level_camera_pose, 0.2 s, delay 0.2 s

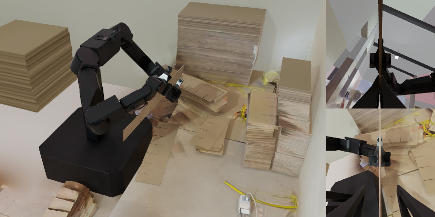R 7 891 1511, 29 53 80, 80 33 -50, 48. L 45 971 1632, -6 -78 -63, -80 -34 50, 1. Camera 1274, 0 56 83, 100 0 0
R502723628529553580580533450048 L511743658494422437420466550001

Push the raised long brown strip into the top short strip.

R503727633527553581580534451047 L511743658494422437420466550000
